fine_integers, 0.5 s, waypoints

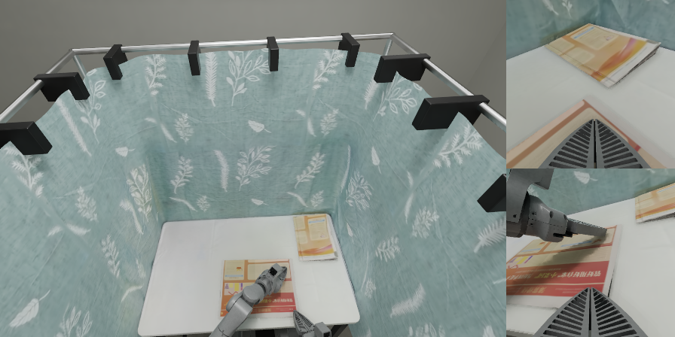R 293 -133 22, 82 34 -45, 22 -93 -30, 0. L 496 -115 18, 57 -55 -61, -72 -69 -5, 0. Camera -44 45 1291, 70 -3 -71, -6 -100 -2
29349,-13281,2232,-23974,-638,-13729,0,49637,-11497,1784,23538,-10396,11947,0

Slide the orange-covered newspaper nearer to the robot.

28708,-13849,1626,-24143,-581,-13588,0,48996,-11889,2038,23551,-10449,11806,0
